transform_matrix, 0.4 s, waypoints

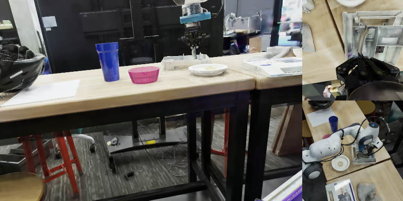R 714 -169 66, -5 -5 -100, 64 77 -7, 3. Camera -78 578 173, 82 -48 -32, -53 -85 -8
matrix: -0.767 0.640 -0.045 0.714 0.642 0.765 -0.054 -0.169 0.000 -0.071 -0.997 0.066; gripper: 0.003

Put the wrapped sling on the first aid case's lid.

matrix: -0.776 0.628 -0.060 0.704 0.630 0.772 -0.084 -0.171 -0.006 -0.103 -0.995 0.130; gripper: 0.000
